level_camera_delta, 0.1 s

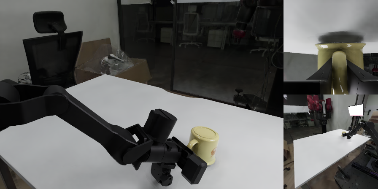R 140 404 456, 75 48 46, -52 0 86, 12. Camera 451, -1 42 91, 100 2 0

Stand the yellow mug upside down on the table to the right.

R493513496496501507498
